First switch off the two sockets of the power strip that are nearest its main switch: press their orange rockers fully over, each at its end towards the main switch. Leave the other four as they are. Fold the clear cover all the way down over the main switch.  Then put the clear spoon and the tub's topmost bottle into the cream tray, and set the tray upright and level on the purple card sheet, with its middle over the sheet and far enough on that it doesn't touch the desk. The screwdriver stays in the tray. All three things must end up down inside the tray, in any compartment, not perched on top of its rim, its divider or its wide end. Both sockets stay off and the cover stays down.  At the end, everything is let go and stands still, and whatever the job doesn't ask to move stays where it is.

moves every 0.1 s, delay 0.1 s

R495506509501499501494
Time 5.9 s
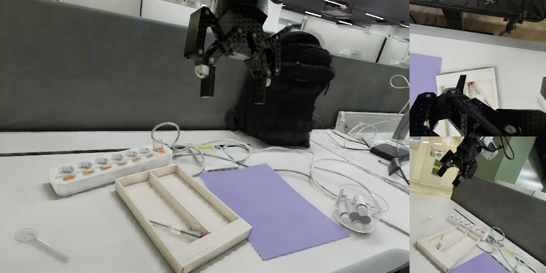C521 R514523335511594467415492448088e574410272

R489512517502499502494
R483519528502498503485
R479524535503497504490
R477526539502496504492
R476527541502496504488
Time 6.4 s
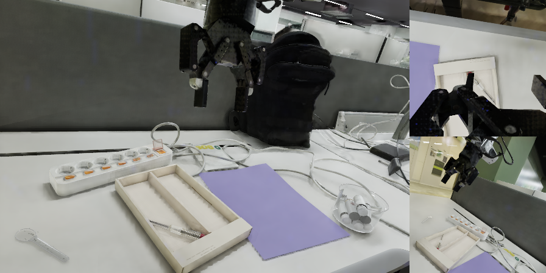C521 R509528342508595471416491446072e571411277

R476527543502496504488
R476527544503496505491
R482520535502497504500
R483520535502497504488
R481520536503497504488
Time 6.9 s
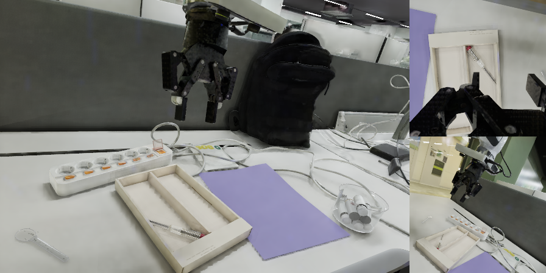C521 R501538354505596474419488443059e563414289

R479522540503497505490
R483519533502497504500
R482521535502497504488
R481522537502497504488
R478524540503497505491
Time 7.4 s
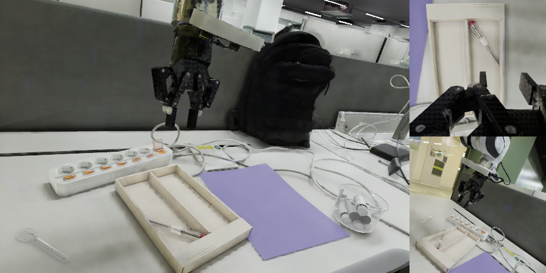C521 R494545366501598478421487440036e556419299

R482520533502498504500
R481521534502497504488
R480522536502497505488
R477524541503497506491
R482520534502498505500
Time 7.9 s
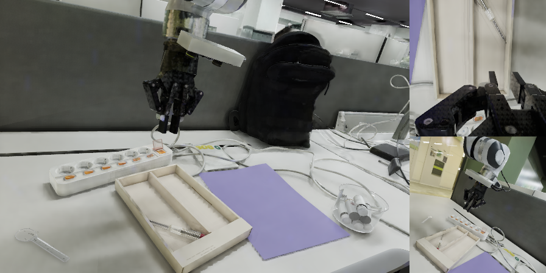C521 R488552376498598481423486437024e551424307

R481522535502498505489
R479522536502497505488
R477523538503497506489
R480520533502497505500
R482519530502498505488
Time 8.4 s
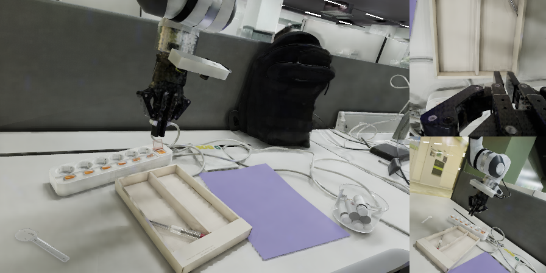C521 R482560387494599485426485435012e546432315

R483516527501498504488
R484514524501498504491
R486511522501498504500
R488510519501498504500
R490508516501498504500
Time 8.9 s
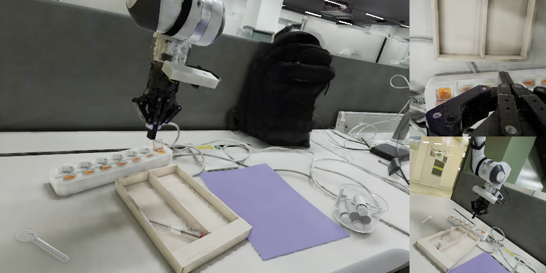C521 R477565395491599487427485433000e543438321

R491507514501499503500
R491506512501499503500
R492506511501499503500
R492506511500499503500
R494505509500499503500
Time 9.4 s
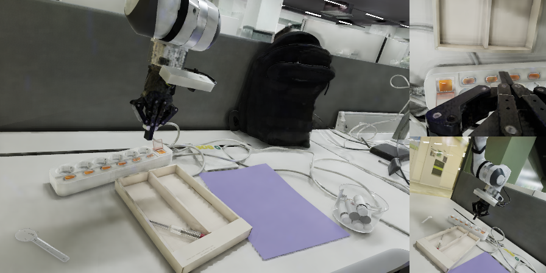C521 R475568399490599488428484432000e542442323

R495503508500499503500
R496502506
R497500504
R497500503
R497500503
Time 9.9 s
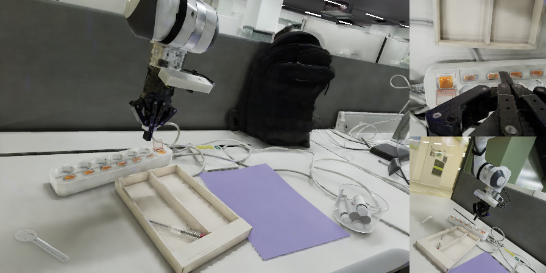C521 R474569400489599488428484432000e541443324

R498500503
R499501502
hold
hold
hold
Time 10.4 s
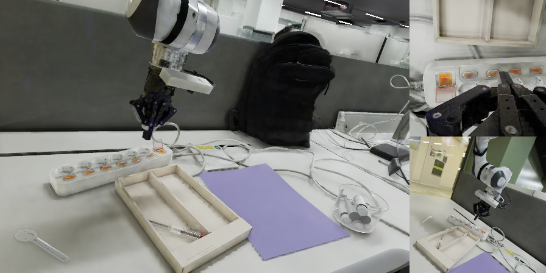C521 R473569401487598488429482432000e542444325

hold
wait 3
R497511504
R494522508
R490535513
R487545516
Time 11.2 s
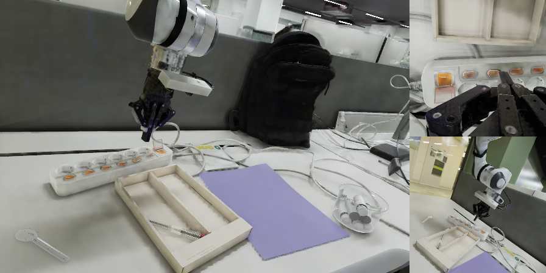C521 R473571401487598488429482432000e541446326

R488536513
R491527510
R494518506
R495510504
R497507502
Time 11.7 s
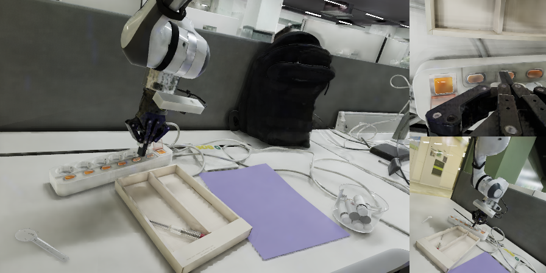C521 R470583405487598487429481432000e538455331

R497506501
R498507501
R499507500
R499508500
R499508500
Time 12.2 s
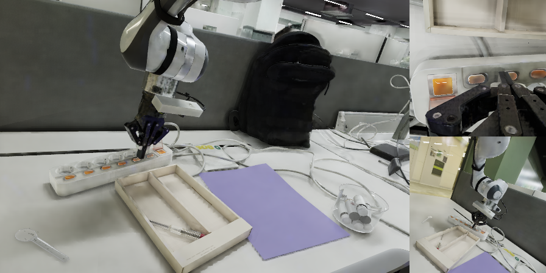C521 R470585405486598487429481432000e538457332

R499509500
R499509500
R499509499
R499502499
R499495499
R504489504
R509482508
R520485516
R531489521
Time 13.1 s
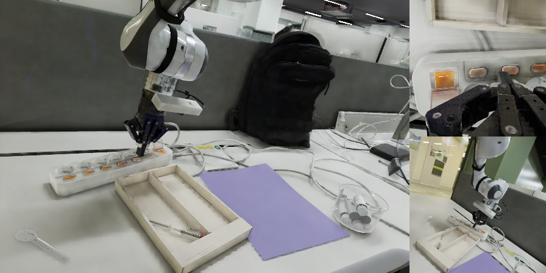C521 R469583407485598489429482432000e538457332

R530497517499499497500
R524503510498498497500
R513506502498498497500
R506507497498498497500
R503508496498498497500
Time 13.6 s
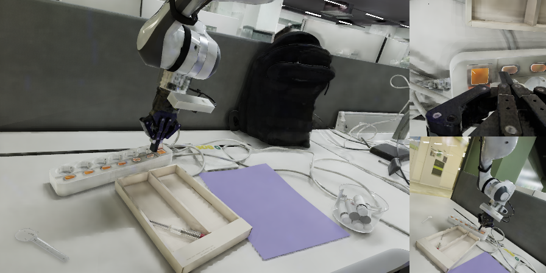C521 R477583414485598489429482432000e541457334

R502507496498499497500
R502507497499499498500
R502507497499499498500
R502508497
R502509497
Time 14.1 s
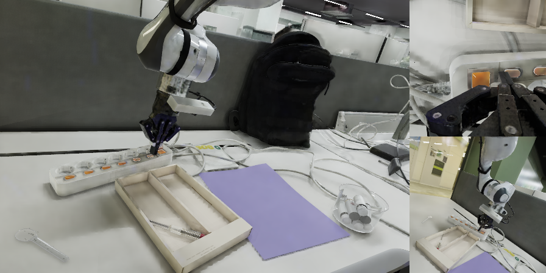C521 R477585414486598489429482432000e541458335

R502509497
R502509497
R502502497
R502495497
R497487497
R492480498499499498500
R484480504498499497500
R478483510498499497500
R481489520498500497500
R486497528499500496500
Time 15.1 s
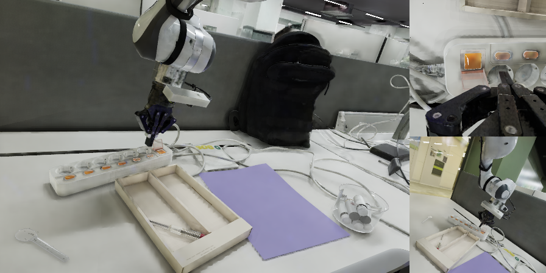C521 R472579416484598489430481431000e540460335

R501504530499501496500
R514507530499501495500
R523507516499501495500
R527504503499500495500
R529500488499499496500
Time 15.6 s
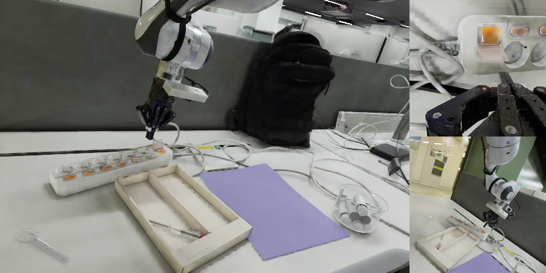C521 R472579425484598488429480432000e540467338

R528497479499499496500
R524495478500499496500
R523492476500499497500
R522490476500499497500
R520491478500499497500
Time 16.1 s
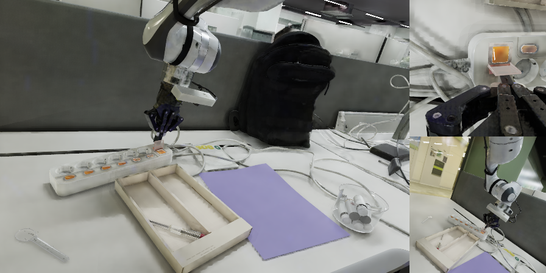C521 R478581423485598488429481432000e542464337

R519492480
R517493482
R515495484
R513497487
R510498489
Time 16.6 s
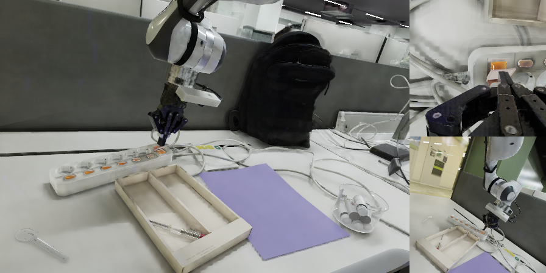C521 R481580419486598488429482432000e543459336

R509500490
R508501491
R508503491
R508505491
R508506491
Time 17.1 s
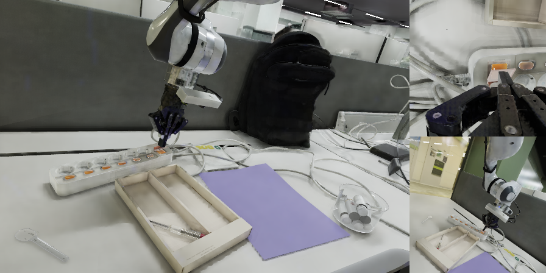C521 R481581419486598488429482432000e543458336

R508506491
R508506491
R508506491
R508506491
R508506491
R508506491
R508506491
R508506491
R508498490
R508490489
R502484477500497498514
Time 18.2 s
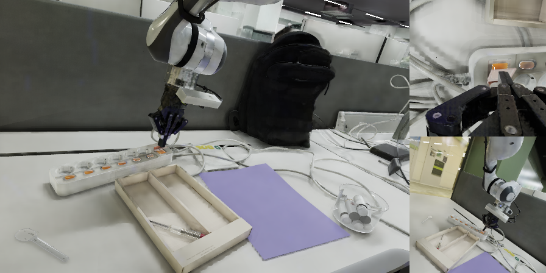C521 R481581419486598489429482432000e543458335

R496477466500495497500
R494476464501495497500
R491482459502494497496
R490489456503494496495
R489495452504494496500
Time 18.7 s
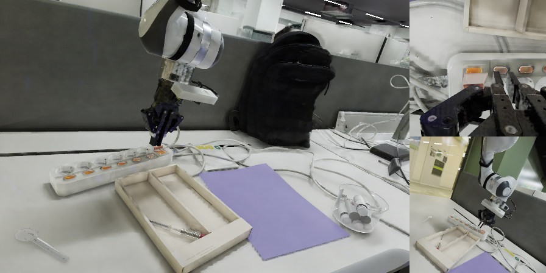C521 R476577409487598487433482428008e542452331

R493496460503495496500
R493496460503495496505
R492495460504496496505
R490496457504496496500
R493495463504497496500
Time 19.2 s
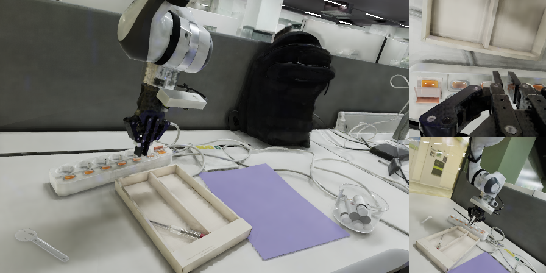C521 R471579396489599489439484423015e539447326

R491495462504497496506
R491495461504496496506
R489495458504496496500
R492494465504497496500
R491494464504497496505
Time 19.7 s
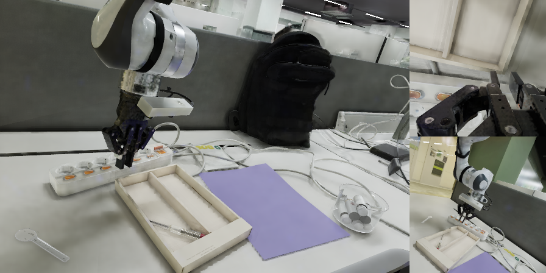C521 R464580381492599490444487418021e536444321

R490495463504497497505
R488496460505496497500
R492495467504497497500
R491495465504497497505
R490495464504497497505
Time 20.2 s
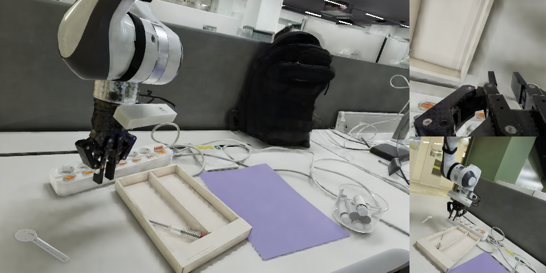C521 R458582366494600492450490414027e532442315

R488495461505496497500
R490494468504497497500
R489495466504497497505
R489495466505497497505
R488496464505496497500
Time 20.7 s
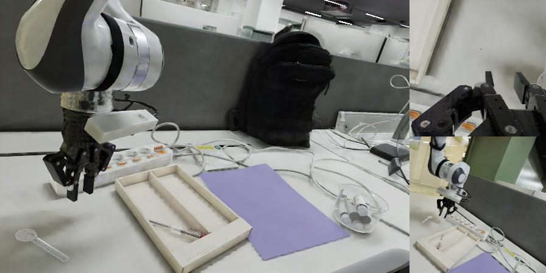C521 R452583354497600494455493411034e529441310

R491495470505497498500
R492495473505498498506
R495494479504498498506
R496494483504499498500
R497493486504499498500
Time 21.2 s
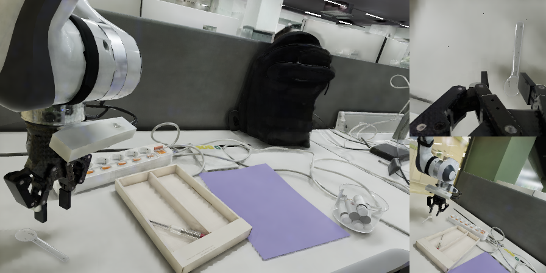C521 R446585341498600495461495408042e525441305

R498493489504500498500
R499494491504500498500
R500494493504500498500
R501494495504500499500
R501494495504501499500
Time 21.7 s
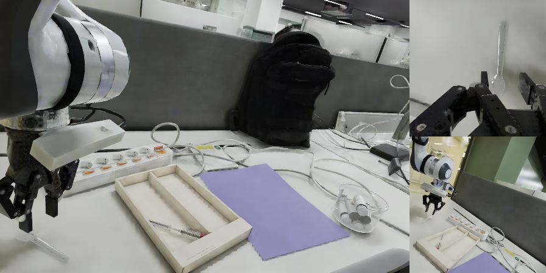C521 R444585336499600496463496407042e524441303

R501494495504501499500
R501494497504501498500
R502494499504501498500
R503493501504501499500
R503493503503502499500
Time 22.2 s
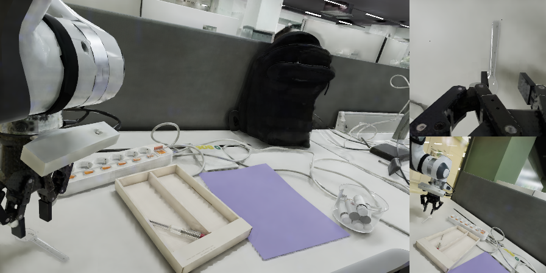C521 R443585333499600497464497407042e523441302

R504493503503502499500
R504493503503502499500
R503494502503501499500
R502494500
R502496499
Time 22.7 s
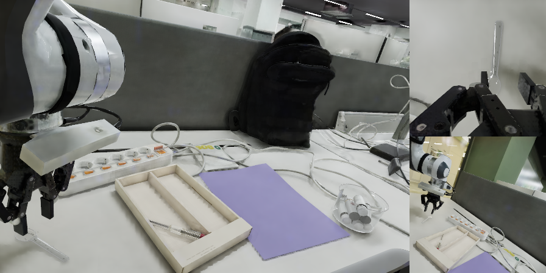C521 R443585334500600499463499407042e523440301

R502498499
hold
hold
hold
hold
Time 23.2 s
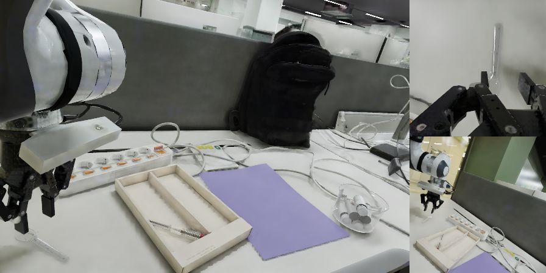C521 R444584334500600500463500407042e524439300

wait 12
R499504501
R499507501500501500500
R499508501
R499510502
R499511502500502500500
R498510503
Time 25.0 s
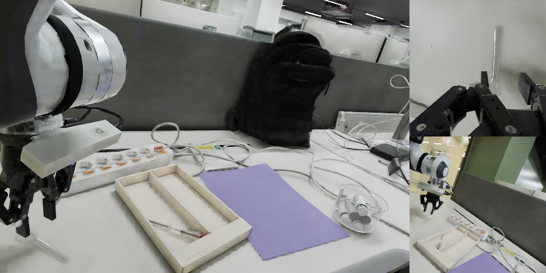C521 R445585334501600500463500407042e523440300

R498510504
R498511504500503501500
R498510505500503501500
R498510504500503501500
R498511505500503501500
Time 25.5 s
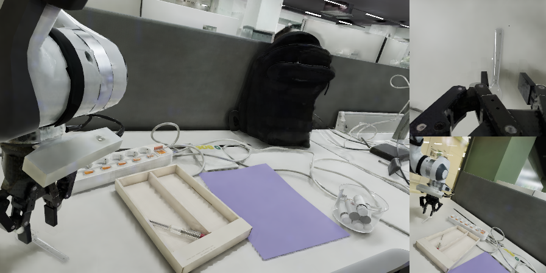C521 R445588334501600500462500407042e522442301

R497509504500503501500
R497510504500503501500
R497511504500503501500
R497510504500503501500
R498511505
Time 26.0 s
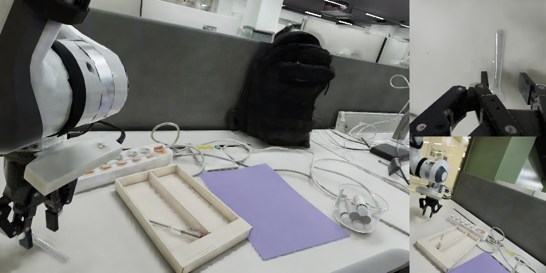C521 R446591334501600500461500408042e521443302

R497511505
R497510504
R497510504
R497511504
R497511504
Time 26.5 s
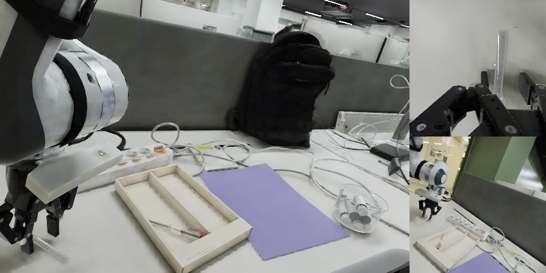C521 R446594334501600499461500408042e520445302

R497512504
R497511504
R497510504
R497509504
R497509504
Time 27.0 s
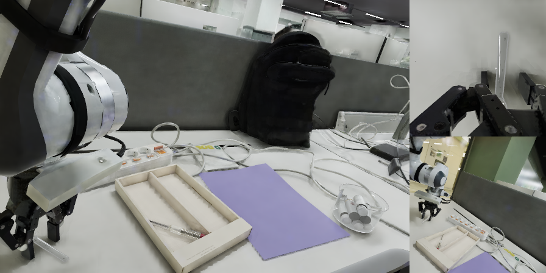C521 R446596334501600499461499408042e519447303

R497510504
R497512504
R500500500500500500500
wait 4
R500499500
R500499500500500500460
R500499500500500500460
R500499500500500500462
R501500499500500500471
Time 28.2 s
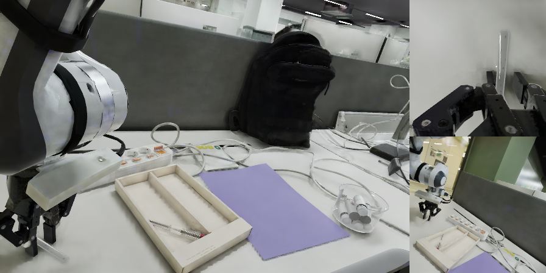C521 R445596334500600499461500408025e519447303

R501501499500500500481
R501501499500500500489
R501501499500500500489
R501501499500500500489
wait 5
R501493499
R501486499
R502470500
R503454501
